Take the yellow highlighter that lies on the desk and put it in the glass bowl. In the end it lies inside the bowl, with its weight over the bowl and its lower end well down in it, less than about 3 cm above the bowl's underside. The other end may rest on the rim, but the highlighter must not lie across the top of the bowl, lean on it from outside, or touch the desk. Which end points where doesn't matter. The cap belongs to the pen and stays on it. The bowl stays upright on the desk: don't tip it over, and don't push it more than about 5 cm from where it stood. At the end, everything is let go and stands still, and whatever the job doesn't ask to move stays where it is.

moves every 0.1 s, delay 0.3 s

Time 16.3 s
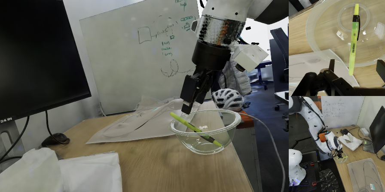C510 R525537370466588534434503425079e612396332

R517471485494499496500
R512485491496499498500
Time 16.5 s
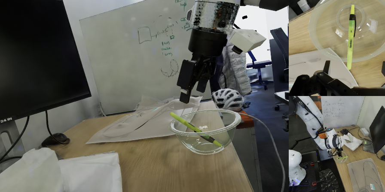C510 R526530368470591529433502425088e620389345

R508494496
R505496498
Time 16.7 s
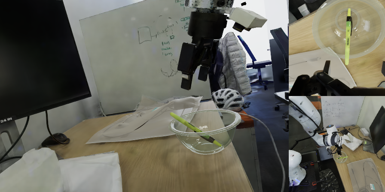C510 R528523365472593525434500425088e628385355

R503496499
R501496499
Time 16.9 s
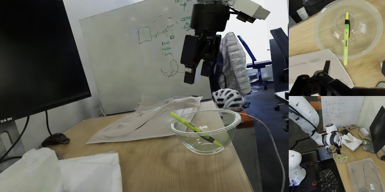C510 R529522364472593522435498424088e632385359

R500496500
R499497501
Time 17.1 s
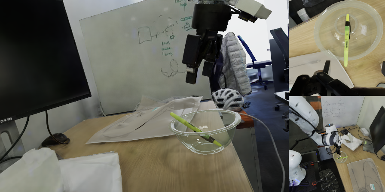C510 R530522364472594522435499424088e632385360

R499498502
hold
